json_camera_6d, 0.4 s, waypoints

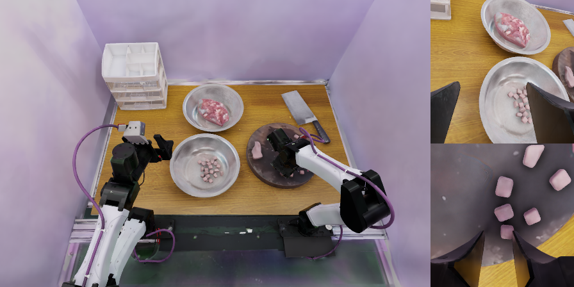R 275 109 980, 28 20 94, 69 64 -34, 34. L -196 -6 830, 24 -69 68, 94 -1 -34, 86. Camera 965, 0 -50 -87
{"right": {"position": [0.275, 0.109, 0.980], "rotation": [0.667, -0.744, -0.041, 0.690, 0.638, -0.341], "gripper": 0.034}, "left": {"position": [-0.196, -0.006, 0.830], "rotation": [-0.241, -0.725, -0.646, 0.941, -0.011, -0.339], "gripper": 0.086}}

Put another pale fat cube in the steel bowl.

{"right": {"position": [0.282, 0.117, 0.983], "rotation": [0.656, -0.754, -0.038, 0.690, 0.620, -0.374], "gripper": 0.034}, "left": {"position": [-0.196, -0.006, 0.830], "rotation": [-0.241, -0.724, -0.646, 0.940, -0.009, -0.340], "gripper": 0.086}}
